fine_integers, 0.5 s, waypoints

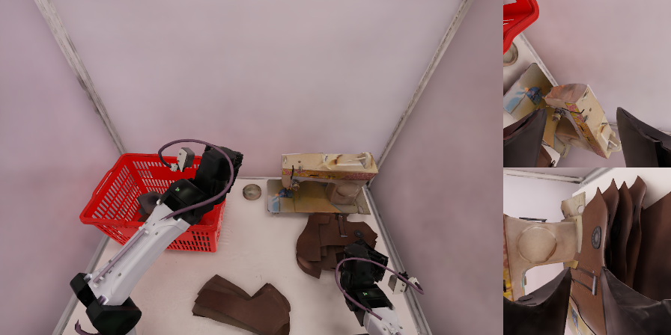R 281 -394 149, 62 -70 -36, -45 7 -89, 27. L 431 28 398, 94 5 -34, 34 -35 87, 66. Camera -68 -22 878, 71 -2 -71, -3 -100 0
28132,-39424,14905,-11761,21038,-16118,2664,43052,2769,39847,17539,12700,12746,6583

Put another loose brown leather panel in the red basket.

27766,-39570,12986,-13074,21554,-15529,2634,43078,2753,39803,17462,12690,12772,6522
